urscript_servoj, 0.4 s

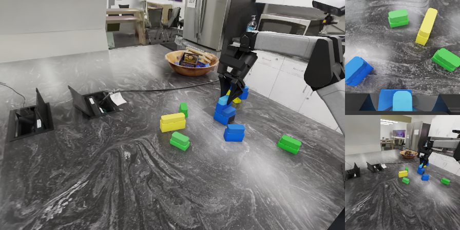R joints -22 140 135 -88 -40 -97, 459 -100 85, 20 62 -76, 96 -28 2, 28. Camera 298 563 454, 43 -69 -58, -83 -56 5
servoj([-0.3785, 2.4384, 2.3543, -1.5420, -0.7054, -1.6932])
rq_move(159)

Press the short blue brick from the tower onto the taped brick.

servoj([-0.3743, 2.4505, 2.3519, -1.5384, -0.6949, -1.6767])
rq_move(255)
